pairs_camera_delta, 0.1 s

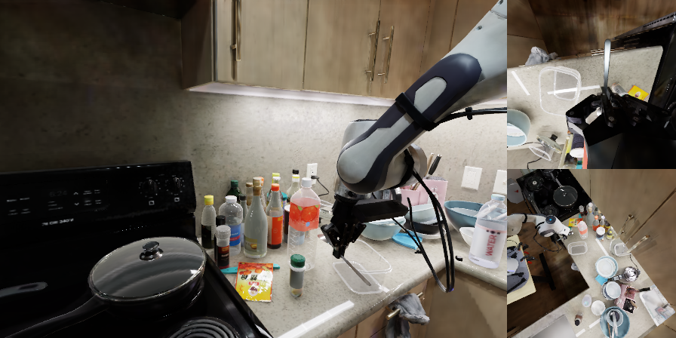R 225 220 650, -8 95 29, -92 5 -40, 8. Camera 490, 2 -98 -20

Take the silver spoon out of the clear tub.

position x=-16 y=+1 z=-44 rotation rx=+0.4 ry=-2.2 rz=-1.4 grip=-8
